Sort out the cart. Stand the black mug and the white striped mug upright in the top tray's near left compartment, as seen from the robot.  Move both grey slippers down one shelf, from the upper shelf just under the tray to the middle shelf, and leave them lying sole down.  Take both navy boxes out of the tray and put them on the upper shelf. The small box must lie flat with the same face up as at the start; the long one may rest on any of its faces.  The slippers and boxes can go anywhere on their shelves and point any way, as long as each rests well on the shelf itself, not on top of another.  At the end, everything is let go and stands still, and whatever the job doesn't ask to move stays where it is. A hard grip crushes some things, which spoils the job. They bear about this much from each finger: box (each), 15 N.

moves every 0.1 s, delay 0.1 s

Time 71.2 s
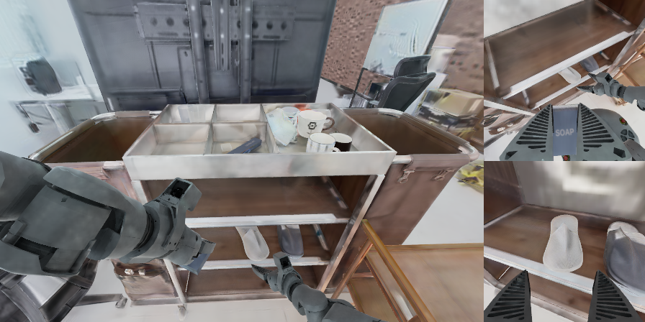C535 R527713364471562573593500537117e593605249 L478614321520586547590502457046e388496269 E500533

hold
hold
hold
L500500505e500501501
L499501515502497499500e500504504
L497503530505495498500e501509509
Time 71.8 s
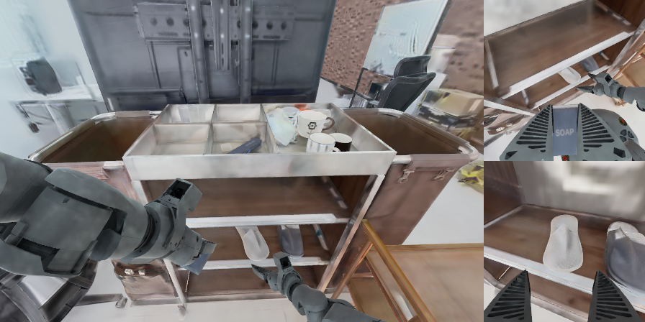C535 R527713364471562573593500537117e593605249 L478614323520585548591502458046e388498271 E500533

L493507543507492497500e501514513
L490510553508490496500e501518516
L486513557509489496500e501523518
L481516558510489496500e501528519
L477520557511489496500e501532518
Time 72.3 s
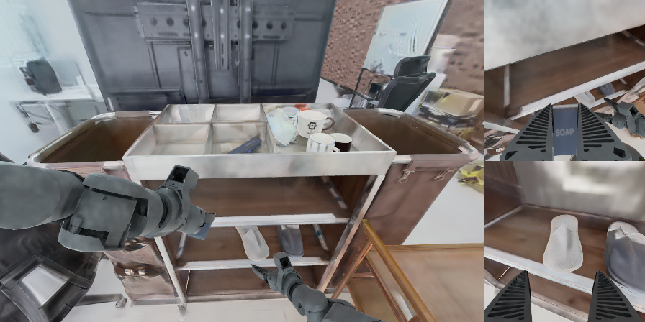C535 R527713364471562573593500537117e593605249 L472617351516573566596503474046e389508278 E500533

L475522554512490496500e501536517
L474526545512490496500e501540515
L474527535512491496500e502542512
L474530525511493497500e501542509
L476529516510495498500e501540504
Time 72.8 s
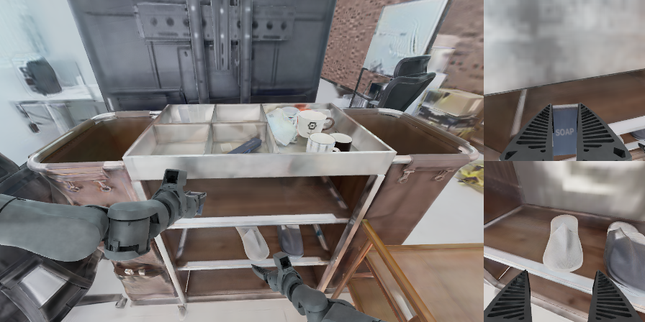C535 R527713364471562573593500537117e593605249 L460624375509553584599501489046e389526284 E500533

L479528507509496498500e501538501
L483527499507497498500e501535499
L487524495506499498500e501530497
L490519493505500499500e500525496
L494514493504500499500e500519496
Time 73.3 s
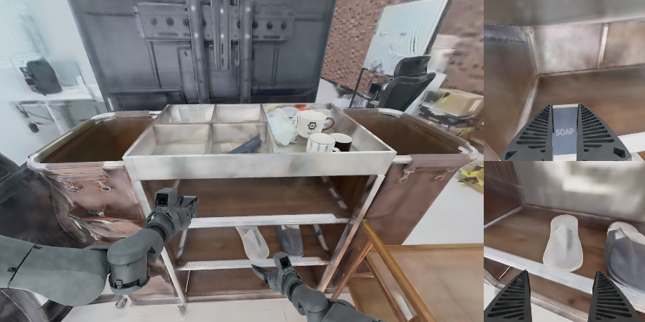C535 R527713364471562573593500537117e593605249 L453632377507540591600500492046e389540285 E500533

L497510494e500512497
L497506497e500505499
hold
hold
hold
